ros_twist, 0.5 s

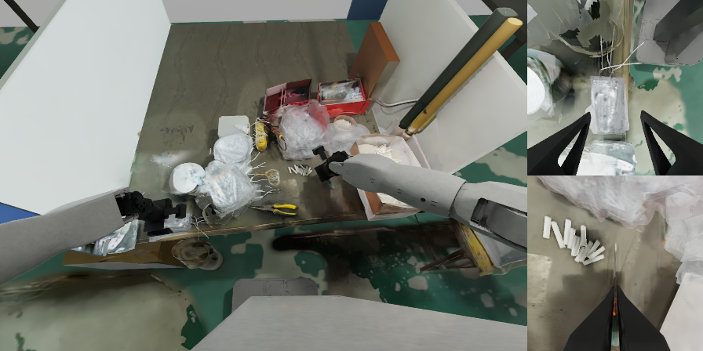R 590 -201 48, 30 2 -95, 42 -90 12, 4. L 363 400 116, 1 -17 -99, -100 -10 0, 75. Base. Head 0 63. Camera 160 58 880, 45 0 -89, -1 -100 -1

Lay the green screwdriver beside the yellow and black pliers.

right_twist: {linear: {x: -0.106, y: 0.061, z: 0.000}, angular: {x: 0.14, y: 0.05, z: -0.04}}
right_gripper: {position: 0.000}
left_twist: {linear: {x: 0.000, y: 0.000, z: 0.000}, angular: {x: 0.00, y: 0.00, z: 0.00}}
left_gripper: {position: 0.076}
cmd_vel: {linear: {x: 0.000, y: 0.000}, angular: {z: 0.000}}
head: {pan: 0.00, tilt: 0.00}
